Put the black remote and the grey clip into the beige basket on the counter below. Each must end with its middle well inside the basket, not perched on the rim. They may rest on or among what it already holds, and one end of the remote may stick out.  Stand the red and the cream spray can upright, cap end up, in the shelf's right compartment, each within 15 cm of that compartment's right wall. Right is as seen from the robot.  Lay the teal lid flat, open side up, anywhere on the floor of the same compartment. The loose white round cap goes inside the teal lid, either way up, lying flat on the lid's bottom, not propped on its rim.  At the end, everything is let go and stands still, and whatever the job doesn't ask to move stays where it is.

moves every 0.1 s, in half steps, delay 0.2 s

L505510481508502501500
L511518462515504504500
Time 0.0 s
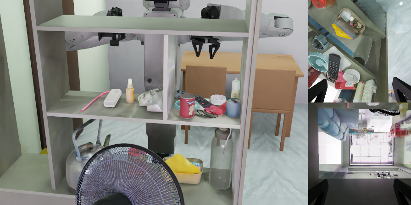C522 R444603704490538408599500489089e357632780 L562626712491595469582525552089e667600759

L505530435517508504490
L492534420513514504490
L474542403504518497484
L466538404497518494489
L469532426497516494495e464416447
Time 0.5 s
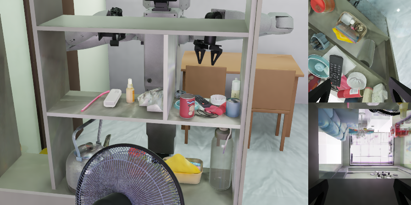C522 R444603704490538408599500489089e357632780 L561633696486597478586523546073e664594754

L470534434499514490490e457420444
L478526447496510488490
L474528445496510486495
L477524453497510490500
L479534451498508486500
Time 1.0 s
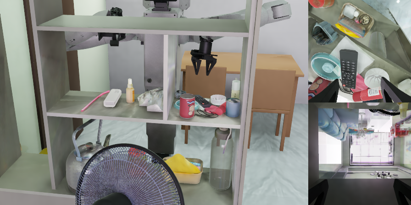C522 R444603704490538408599500489089e357632780 L554640680491597477592517534057e655577742

L479544451497506480500
L482546460499504482500
L484544474500502486500
L491538483501500492500
L496532488501500494500
